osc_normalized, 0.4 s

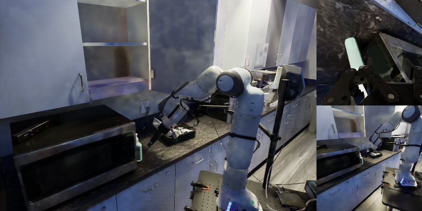R 509 -148 367, 57 33 -76, -9 94 34, 61. Camera 111 872 999, 30 -90 -32, -95 -32 0

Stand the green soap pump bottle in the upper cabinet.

[0.182, -0.205, 0.028, -0.235, -0.525, -0.140, -0.39]
